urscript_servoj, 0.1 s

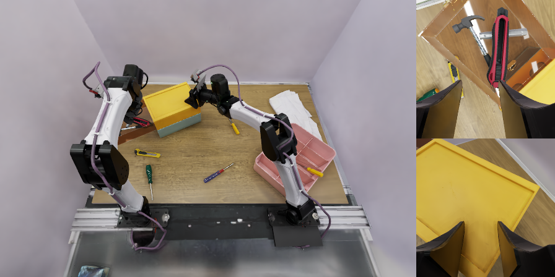R joints 34 136 110 12 -27 -8, 515 129 163, 46 86 -22, 88 -47 2, 43. L joints -2 99 98 -72 -35 -71, 367 364 211, 25 57 -78, 95 -31 8, 47. Camera -111 44 854, 50 -1 -87, -1 -100 0
servoj([0.5908, 2.3741, 1.9273, 0.2014, -0.4776, -0.1463]) # right
rq_move(127) # right
servoj([-0.0359, 1.7276, 1.7140, -1.2616, -0.6072, -1.2310]) # left
rq_move(116) # left

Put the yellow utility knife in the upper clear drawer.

servoj([0.5936, 2.3877, 1.9098, 0.1932, -0.4729, -0.1527]) # right
rq_move(125) # right
servoj([-0.1054, 1.5860, 1.5100, -1.2483, -0.6321, -1.3768]) # left
